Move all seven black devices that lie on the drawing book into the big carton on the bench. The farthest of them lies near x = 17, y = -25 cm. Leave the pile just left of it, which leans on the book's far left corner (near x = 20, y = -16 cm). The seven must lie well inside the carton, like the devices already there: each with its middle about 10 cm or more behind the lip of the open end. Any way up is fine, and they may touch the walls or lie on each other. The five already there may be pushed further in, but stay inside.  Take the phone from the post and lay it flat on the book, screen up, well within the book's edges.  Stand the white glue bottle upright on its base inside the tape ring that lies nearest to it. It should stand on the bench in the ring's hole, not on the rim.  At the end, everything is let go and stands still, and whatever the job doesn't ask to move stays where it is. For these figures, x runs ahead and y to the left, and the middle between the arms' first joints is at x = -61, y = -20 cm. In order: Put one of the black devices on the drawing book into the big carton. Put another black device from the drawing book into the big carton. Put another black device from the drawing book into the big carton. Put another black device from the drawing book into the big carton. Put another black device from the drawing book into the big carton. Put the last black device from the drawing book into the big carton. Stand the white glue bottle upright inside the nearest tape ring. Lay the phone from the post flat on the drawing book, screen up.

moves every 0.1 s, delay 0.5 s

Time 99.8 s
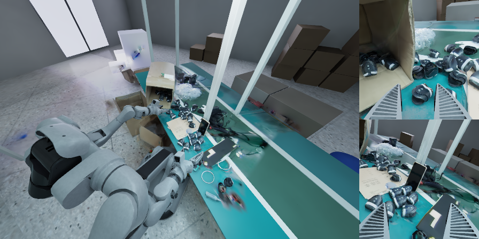C547 R524670344546539580588468465119e424627216 L469689469548552571578511439068e358656366

L513502488499504499500
L513501488499504499500
L513500488499503499500
L513500488499503499500
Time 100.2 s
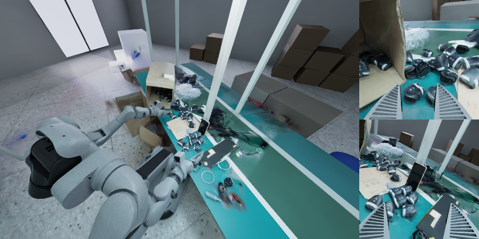C547 R524670344546539580588468465119e424627216 L472689465550553569576511436068e358656367

L514500488498504499500
L514500488498504499500e501497506
L510501491
L508500493500502500500
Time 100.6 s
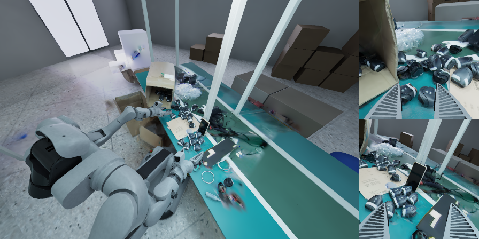C547 R524670344546539580588468465119e424627216 L476689462553553566573510433068e358656367

L510500491499503500500
L512500490499503500500
L513501488499503499500
L513501487499504499500
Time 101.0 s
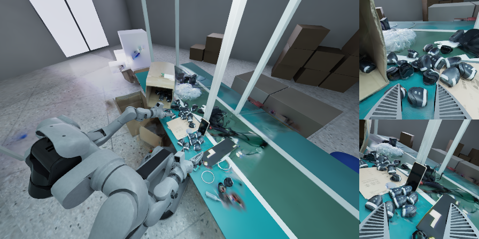C547 R524670344546539580588468465119e424627216 L481689457557553563570508429068e359655368

L513500488499504499500
L512500489499503499500
L510500492
L511500491499503499500
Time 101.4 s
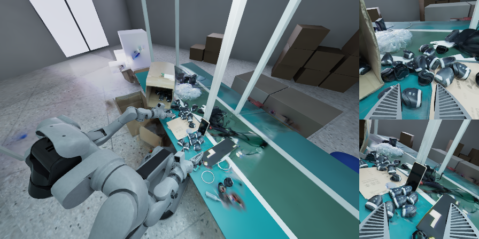C547 R524670344546539580588468465119e424627216 L485689454559553561568508427068e360655369

L512499490499503499500e501496506
L512500489499503500500
L511500491499503500500
L511501490499503500500
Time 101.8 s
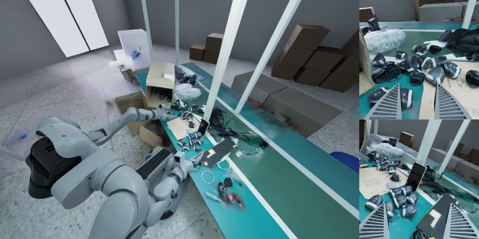C547 R524670344546539580588468465119e424627216 L489690450561554558565507425068e360655369

L512502488499503499500
L512502488498504499500
L509500492499503500500
L509500492499502500500
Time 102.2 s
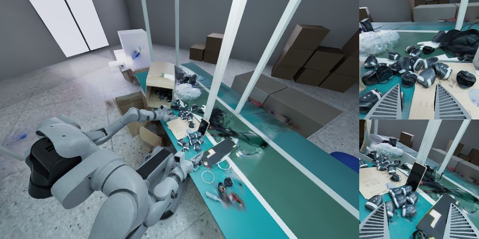C547 R524670344546539580588468465119e424627216 L493690446564553555562506422068e361654370

L511502489499503500500
L512502488499503499500
L512501489499503499500
L512500489499503499500
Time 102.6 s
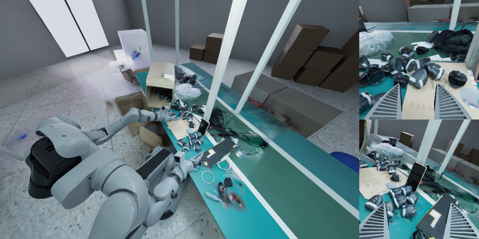C547 R524670344546539580588468465119e424627216 L497690442567554552559505419068e362654371

L513500489499503500500
L513500490499503500500
L509500493
L508501492499503500505
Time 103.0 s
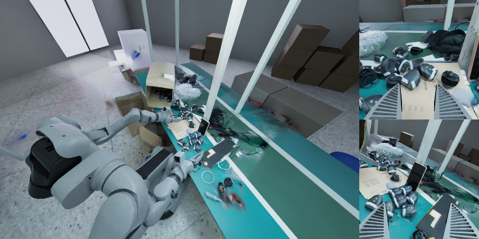C547 R524670344546539580588468465119e424627216 L501690438569554549556504417068e364654372

L510502490499503500505
L510501490499503499500
L510500490499503499500
L510500492
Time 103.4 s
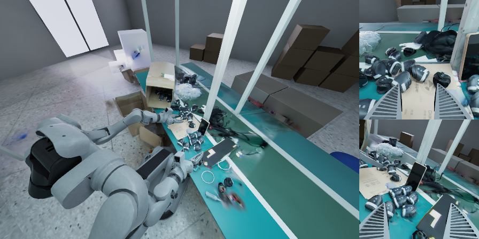C547 R524670344546539580588468465119e424627216 L506690434571554546553503415068e366654372

L508500494500502500500
L507500495499502500500
L507500495
L507501493499502500500
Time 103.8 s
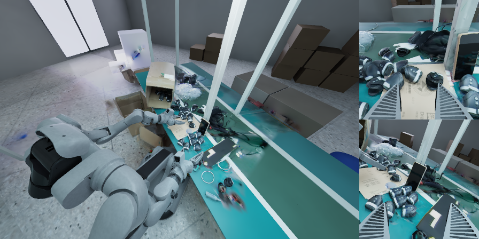C547 R524670344546539580588468465119e424627216 L509690431573554542550501413072e367654373

L506502493
L505501495500502500500
L505501495
L504500497
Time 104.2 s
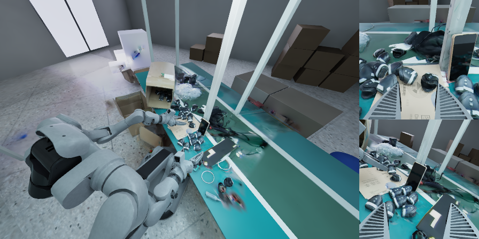C547 R524670344546539580588468465119e424627216 L512690428574554541548501412072e369653373

L504500497499501499500
L503500498
L503500498
L504500497500501500500
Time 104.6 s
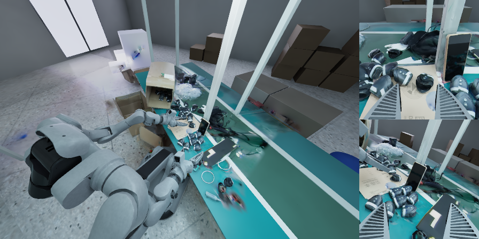C547 R524670344546539580588468465119e424627216 L514691426575554539546500411072e370653374

L505500496
L505500496500502500500
L505500496
L504499497
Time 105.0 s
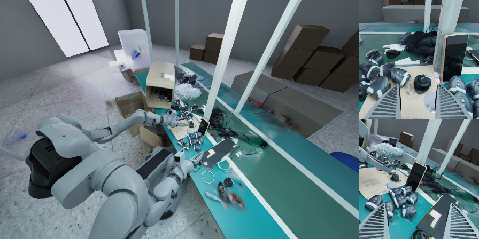C547 R524670344546539580588468465119e424627216 L515691425576554538545500411072e370653374

L504500497499501500500
L504500498
L502501498
L501501497
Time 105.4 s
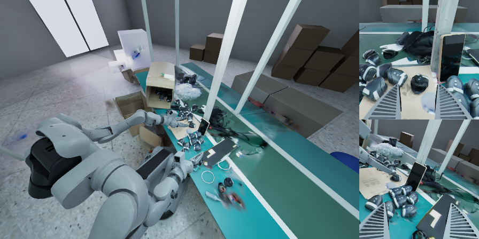C547 R524670344546539580588468465119e424627216 L517691423576554536543500410072e371653374

L501502497
L501502497
L501502497
L501501498
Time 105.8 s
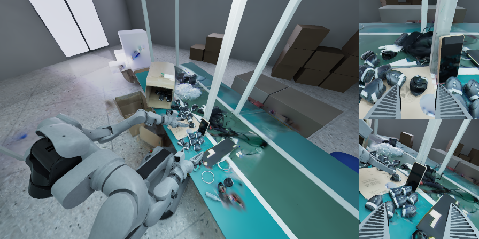C547 R524670344546539580588468465119e424627216 L518690423576554536543500410072e372653375

L501501498
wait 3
L504504502500501500500
L507508504500502500500
L509508508501502499500
L508508510
L508508510502501500500
L509507509501502500500
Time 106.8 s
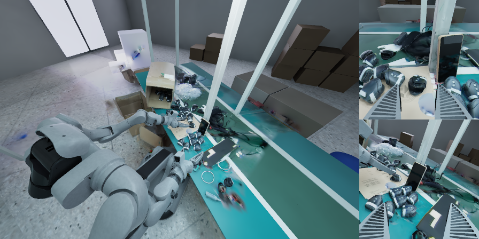C547 R524670344546539580588468465119e424627216 L519691422577554534542499409072e372652375

L509506510
L508506510502501499500
L507504507
L506504507501501500496
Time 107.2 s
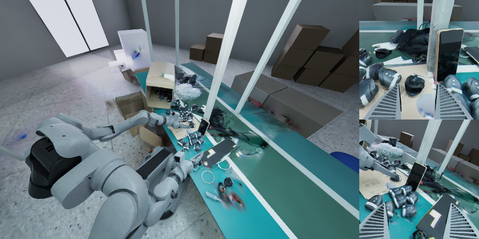C547 R524670344546539580588468465119e424627216 L522696423578554532539499408072e374651377

L506504506
L506503507
L505503506501501499500
L505502505
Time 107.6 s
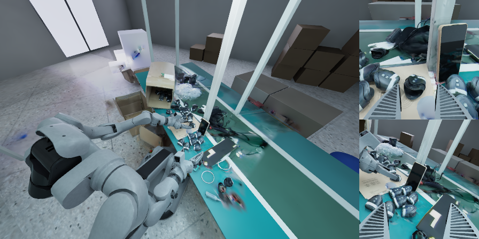C547 R524670344546539580588468465119e424627216 L526700425579554530536499407072e377649379

L504502506
L504502505
L504501504
L503500504
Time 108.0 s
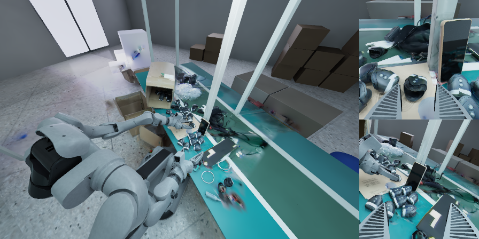C547 R524670344546539580588468465119e424627216 L528702426579554529535499406069e379649380

L503500504501501500500
L503501503
L503501504
L503502504
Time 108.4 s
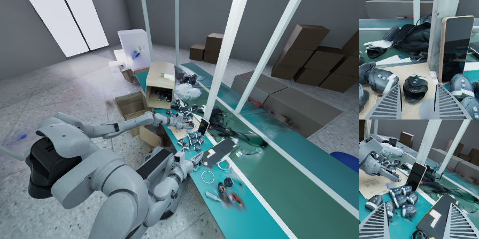C547 R524670344546539580588468465119e424627216 L529704427579554528534499406069e380648380

L503501504
L503501504
L503501503
L503501503
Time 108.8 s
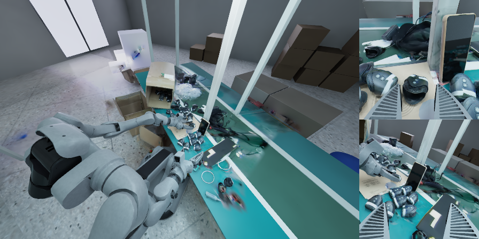C547 R524670344546539580588468465119e424627216 L530705427579554527533499406069e381647381

L504501503
L503500503501500500495
L501498503501500500495
L500498503501500499494
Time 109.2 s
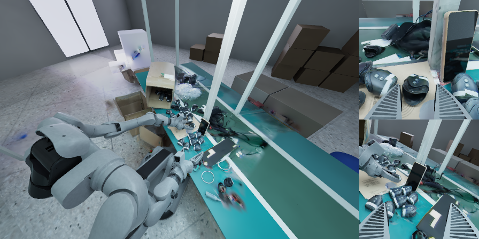C547 R524670344546539580588468465119e424627216 L531707428579554527533499406069e382647381

L500499502501500499494
L499500503501500500494
L499501502501500500494
L499500502501500500494
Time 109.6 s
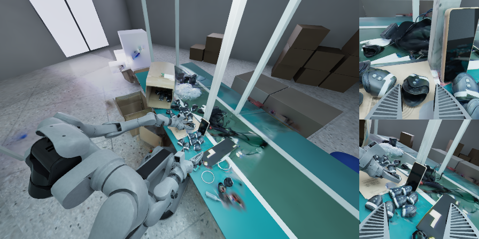C547 R524670344546539580588468465119e424627216 L532708428579554527533499406065e384647381

L500500501500500500494
L500500500500500500494
L500500500500500500495
L500500500500500500495
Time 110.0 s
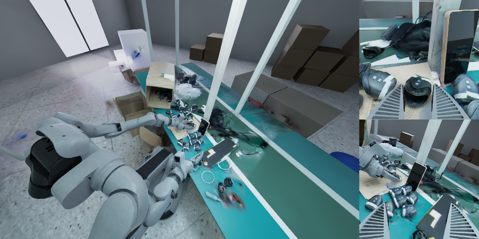C547 R524670344546539580588468465119e424627216 L533707429580554528533499406056e383647381

L500500500500500500507
hold
hold
hold
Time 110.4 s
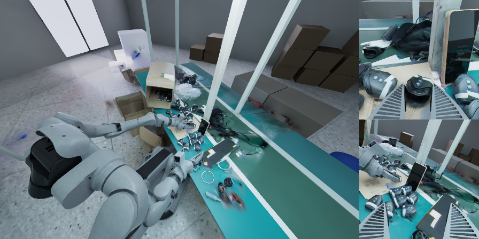C547 R524670344546539580588468465119e424627216 L533707429580553528533499406052e383647381

L494488498
L487476496
L488469498
L492469499500499501500
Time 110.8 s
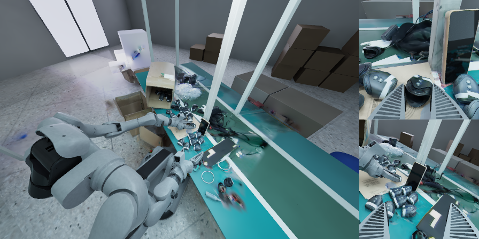C547 R524670344546539580588468465119e424627216 L533707429580553528533499406052e383647381

L492477503500497500500
L491486506500497500500
L489494505500497501500
L488494506500496500500
L490494504500497500500
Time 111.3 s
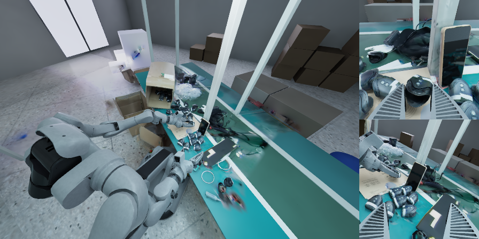C547 R524670344546539580588468465119e424627216 L529698428580554528533500406052e379647381

L489498504500497501500
L488499506500496500500
L487501507500496500500
L487502506500496500500
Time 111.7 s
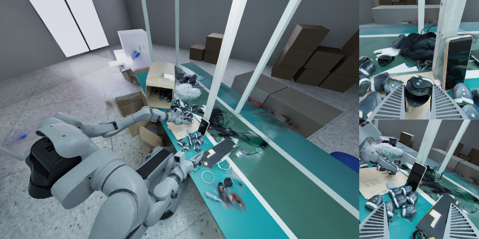C547 R524670344546539580588468465119e424627216 L525692431578553532538501407052e377647381

L486501507500496501500
L486501506499496501500
L487500506499496500500
L487501506500496500500
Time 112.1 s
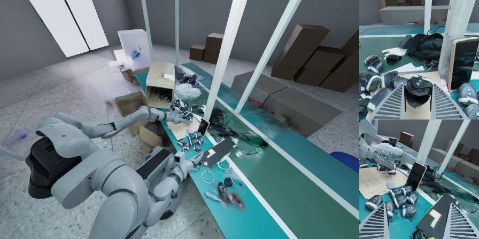C547 R524670344546539580588468465119e424627216 L521690433576553536542502409052e375648380

L491502504
L491501504500498500500
L488500507500496500500
L486501507500496501500
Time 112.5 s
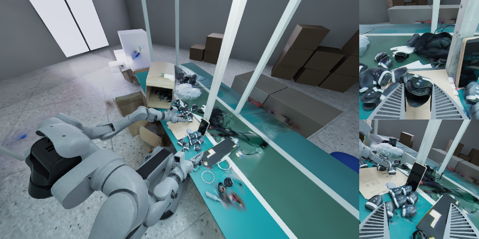C547 R524670344546539580588468465119e424627216 L515690437574554541547502412052e372650378

L487502505500496501500
L488500506500496500500
L488501506499496500500
L488501506499496500500
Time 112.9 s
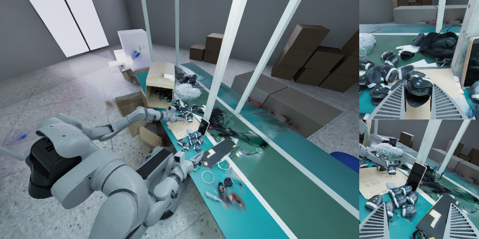C547 R524670344546539580588468465119e424627216 L511690440572553545551503414052e370651377

L488501505500496500500
L492501503
L491501504500498500500
L488500507500496500500
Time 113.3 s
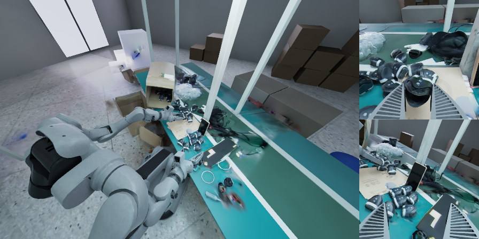C547 R524670344546539580588468465119e424627216 L506690443569554549556504417052e368652375

L487500507500496500500
L488501506500496500500
L487501506500496501500
L487501506500496501500
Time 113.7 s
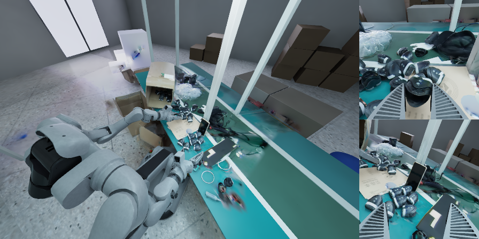C547 R524670344546539580588468465119e424627216 L502691445566554552560504420052e367653373

L488500506500496500500
L488501506500496500500
L492500504
L492500504500498500500
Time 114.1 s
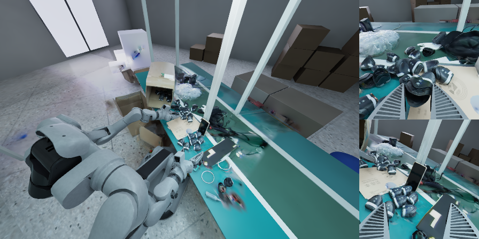C547 R524670344546539580588468465119e424627216 L496691449563553556564505423052e365654371

L489500506500496500500
L487501507500496500500
L488501506500496500500
L487500507500496500500
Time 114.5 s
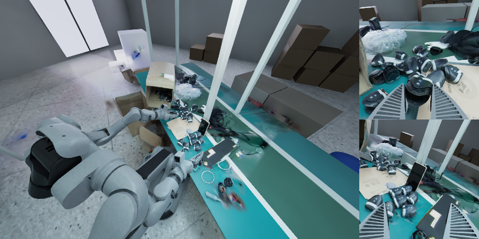C547 R524670344546539580588468465119e424627216 L492691452560553560568506427052e364655370

L487499507500496500500
L487500507500496500500
L488501507500496500500
L491501505
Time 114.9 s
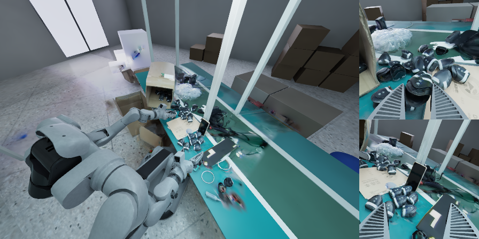C547 R524670344546539580588468465119e424627216 L487691455557553563571506430052e363656369

L491500505500497500500
L489499507500496500500
L488499508500496500500
L487500507500496501500
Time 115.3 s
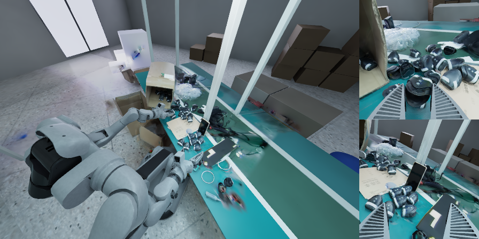C547 R524670344546539580588468465119e424627216 L482691458553553566575507434052e362657367

L487500507501496501500
L487500507501496500500
L486499508500495500500
L486498509500495500500
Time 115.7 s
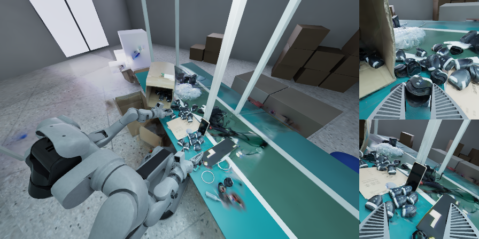C547 R524670344546539580588468465119e424627216 L478691461550553569578507438052e362657366

L492499505
L491501505500497500500
L488500507501496500500
L487500508501496500500
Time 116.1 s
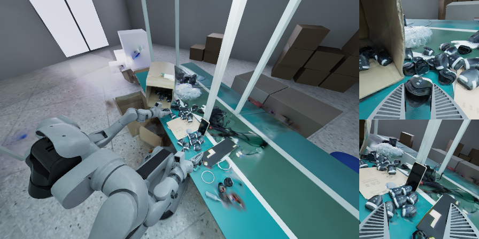C547 R524670344546539580588468465119e424627216 L473691464545553572581508442052e361658365

L487500508500496500500
L486499509500495500500
L486500508501495500500
L486501508501496501500
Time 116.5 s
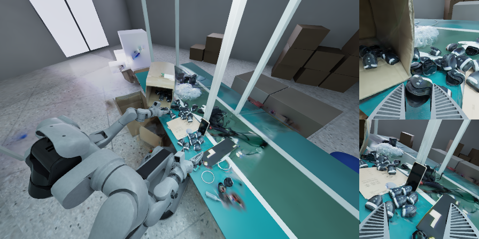C547 R524670344546539580588468465119e424627216 L469691466542553574584509446052e361658364

L486501509500496500500
L490500507500497500500
L491500506500497500500
L488500508501496500500
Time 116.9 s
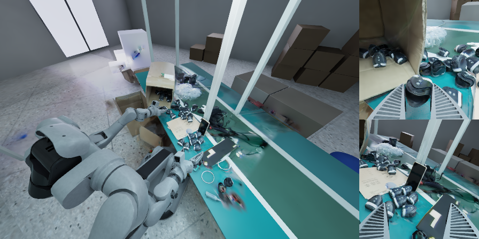C547 R524670344546539580588468465119e424627216 L464690470537552577587509451052e361659363

L487500510501495500500
L487501510500495500500
L487499510500495500500
L487498510501496500500
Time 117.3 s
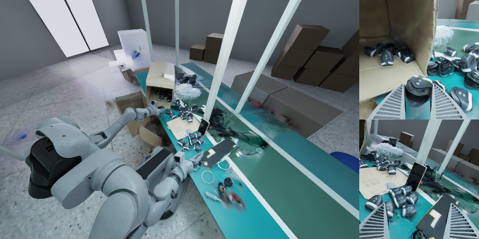C547 R524670344546539580588468465119e424627216 L459691473534552578589510455052e361659362

L488498510501496500500
L487499511501495501500
L491499508501496500500
L493498509501497500500
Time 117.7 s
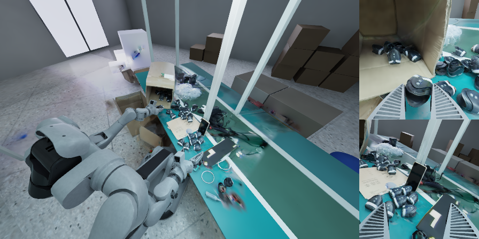C547 R524670344546539580588468465119e424627216 L454692476529552580591511460052e361659362

L490499512500496500500
L490499514500496500500
L491499513501496500500
L490499514501495500500
